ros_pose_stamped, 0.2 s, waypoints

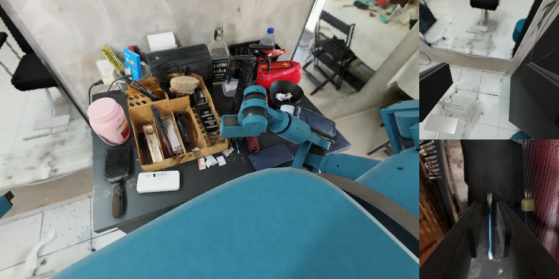R 396 -366 19, 22 -11 -97, -43 -90 1, 16. L 544 420 43, 77 -1 -64, -1 -100 1, 72. Base. Head -30 54. Camera 53 -31 649, 50 -31 -81, -50 -87 2
right_pose: {position: {x: 0.3965, y: -0.3657, z: 0.0189}, orientation: {x: 0.968, y: -0.220, z: 0.120, w: 0.030}}
right_gripper: {position: 0.0158}
left_pose: {position: {x: 0.5437, y: 0.4203, z: 0.0428}, orientation: {x: 0.906, y: -0.002, z: 0.423, w: 0.005}}
left_gripper: {position: 0.0720}
base: {forward: 0.0000, left: 0.0000, turn_left: 0.000}
head: {pan: -0.523, tilt: 0.940}

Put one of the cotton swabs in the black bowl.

right_pose: {position: {x: 0.3969, y: -0.3650, z: 0.0169}, orientation: {x: 0.968, y: -0.220, z: 0.120, w: 0.029}}
right_gripper: {position: 0.0148}
left_pose: {position: {x: 0.5438, y: 0.4201, z: 0.0428}, orientation: {x: 0.906, y: -0.002, z: 0.423, w: 0.005}}
base: {forward: 0.0000, left: 0.0000, turn_left: -0.001}
